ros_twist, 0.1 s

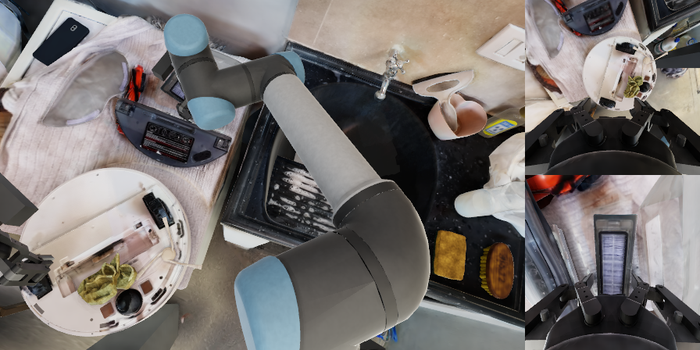R 691 80 161, 4 -2 -100, 83 -55 4, 74. L 333 305 435, -1 1 -100, -67 -74 0, 85. Camera 311 17 935, 23 -12 -97, -3 -99 12

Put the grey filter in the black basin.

right_twist: {linear: {x: 0.000, y: 0.000, z: 0.000}, angular: {x: 0.00, y: 0.00, z: 0.00}}
right_gripper: {position: 0.074}
left_twist: {linear: {x: 0.000, y: 0.000, z: 0.000}, angular: {x: 0.00, y: 0.00, z: 0.00}}
left_gripper: {position: 0.085}
